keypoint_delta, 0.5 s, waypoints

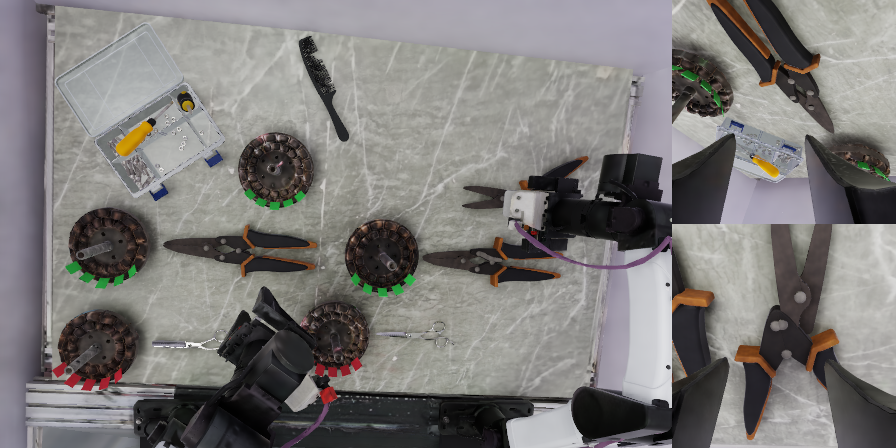R 425 725 -59, -33 94 2, 5 0 100, 72. L -73 633 -201, 13 97 22, -62 25 -74, 52. Camera 804, 8 99 -11, 100 -8 0

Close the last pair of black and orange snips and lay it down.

R444508525502499492494498501 L500499501502499502497502495
